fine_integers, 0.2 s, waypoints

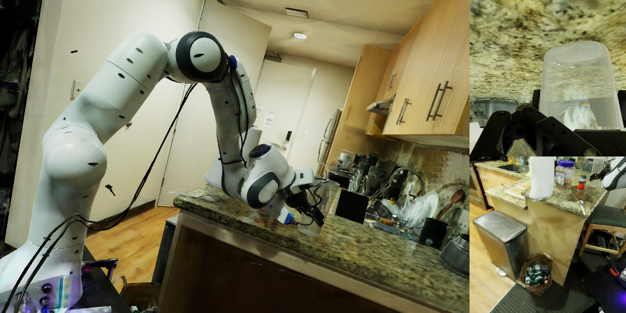R 712 -195 53, 80 -22 -56, 26 97 -1, 82. Camera -211 -669 341, 71 69 -15, 70 -66 26
71182,-19530,5270,2749,21470,-1613,8184

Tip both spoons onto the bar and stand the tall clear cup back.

71078,-19662,5438,2864,21440,-1567,4239
